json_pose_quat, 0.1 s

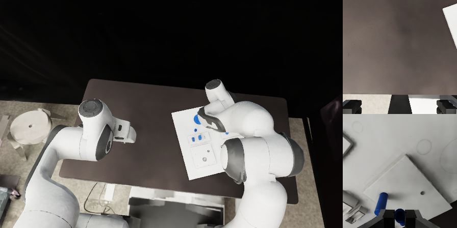R 567 -252 89, -17 -40 -90, 92 -40 1, 10. L 332 253 310, 1 0 -100, -1 -100 0, 78. Camera 40 1 1189, 44 3 -90, 10 -100 1
{"right": {"position": [0.567, -0.252, 0.089], "rotation": [0.126, 0.815, 0.533, -0.187], "gripper": 0.010}, "left": {"position": [0.332, 0.253, 0.310], "rotation": [0.002, 1.000, -0.003, 0.007], "gripper": 0.078}}

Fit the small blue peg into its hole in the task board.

{"right": {"position": [0.548, -0.244, 0.110], "rotation": [0.080, 0.828, 0.542, -0.121], "gripper": 0.000}}
